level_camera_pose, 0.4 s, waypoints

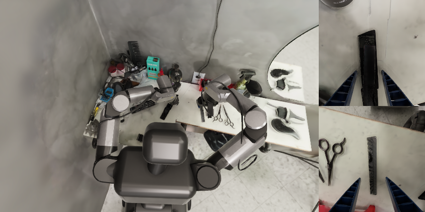R 278 1015 518, 0 100 6, -100 0 0, 51. L 72 1051 566, 15 96 25, 87 -1 -50, 49. Camera 1075, 0 89 46, 100 0 0
R570754380500600506400500500051 L518763391515596525587499450049

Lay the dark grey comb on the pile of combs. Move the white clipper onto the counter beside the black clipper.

R570754380500600506400500500053 L508753387508598520594500465075
